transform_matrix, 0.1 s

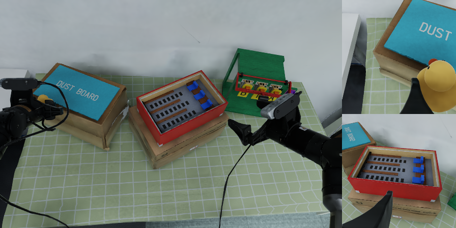R 315 -240 345, 70 51 -50, 59 -81 0, 100. L 375 324 234, 68 5 -74, 7 -100 0, 43. Camera 5 2 849, 51 -7 -86, 1 -100 9
right matrix: 0.403 0.592 0.698 0.315 0.299 -0.806 0.511 -0.240 0.865 0.003 -0.502 0.345; gripper: 0.100
left matrix: 0.734 0.072 0.675 0.375 0.050 -0.997 0.052 0.324 0.677 -0.004 -0.736 0.234; gripper: 0.043

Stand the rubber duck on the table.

left matrix: 0.677 0.099 0.729 0.340 0.060 -0.995 0.078 0.331 0.733 -0.009 -0.680 0.227; gripper: 0.036
